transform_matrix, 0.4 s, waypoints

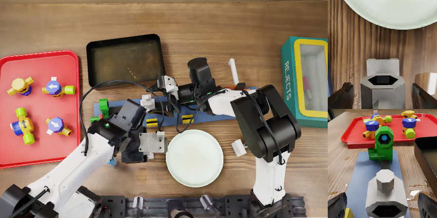R 323 76 79, -10 96 -26, 99 9 -4, 72. L 171 93 68, 1 -34 -94, -100 -5 1, 56. Camera 24 35 906, 31 0 -95, -1 -100 0
right matrix: 0.013 0.995 -0.100 0.323 0.266 0.093 0.959 0.076 0.964 -0.039 -0.264 0.079; gripper: 0.072
left matrix: 0.053 -0.999 0.011 0.171 -0.940 -0.054 -0.338 0.093 0.338 0.008 -0.941 0.068; gripper: 0.056

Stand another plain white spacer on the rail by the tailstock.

right matrix: 0.075 0.997 -0.034 0.329 0.263 0.013 0.965 0.027 0.962 -0.081 -0.262 0.107
left matrix: 0.053 -0.999 0.011 0.171 -0.939 -0.053 -0.338 0.093 0.339 0.008 -0.941 0.068
